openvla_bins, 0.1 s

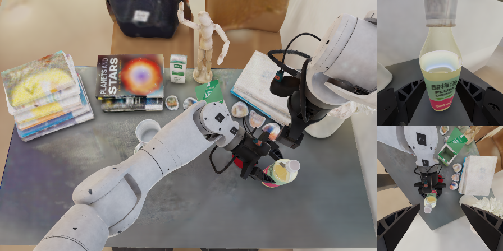R 229 -5 582, -1 33 94, 49 -82 29, 88. L 254 134 755, 78 58 23, -51 81 -30, 59. Camera 866, 1 -34 -94

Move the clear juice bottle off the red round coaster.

128 128 128 128 128 128 255 129 129 128 128 128 129 117
